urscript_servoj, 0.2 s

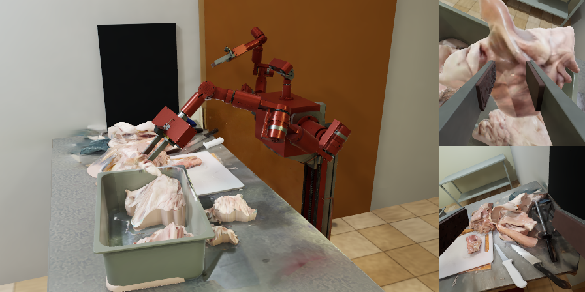R joints 133 39 -45 -98 127 98 53, 180 -477 422, 92 0 -38, -13 -94 -31, 94. L joints -36 75 28 -43 -103 64 -47, 726 387 272, 72 7 -69, 26 -95 18, 31. Camera 946 1677 780, -32 -88 -34, -94 34 0
servoj([2.3239, 0.6789, -0.7779, -1.7054, 2.2119, 1.7092, 0.9300]) # right
rq_move(0) # right
servoj([-0.6340, 1.3155, 0.4910, -0.7487, -1.7971, 1.1155, -0.8155]) # left
rq_move(171) # left

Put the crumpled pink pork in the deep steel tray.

servoj([2.3219, 0.6843, -0.7747, -1.6996, 2.2142, 1.7098, 0.9287]) # right
servoj([-0.4639, 1.3003, 0.5986, -0.7401, -1.7332, 0.9188, -0.6245]) # left
rq_move(255) # left
